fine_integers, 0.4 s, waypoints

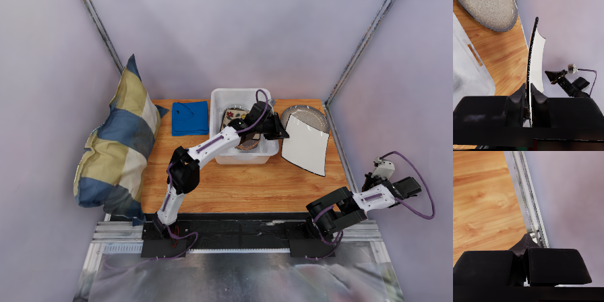R 153 -542 118, 66 -26 -70, -27 -96 11, 0. L 335 -199 249, 32 -84 -44, -26 -53 81, 7. Camera -168 54 963, 51 -1 -86, 0 -100 1
15308,-54159,11753,27103,-3092,11002,0,33513,-19932,24888,20629,-793,5108,679

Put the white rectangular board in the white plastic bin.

15305,-54150,11748,27103,-3092,11002,0,42477,-5735,27914,21354,717,5717,0
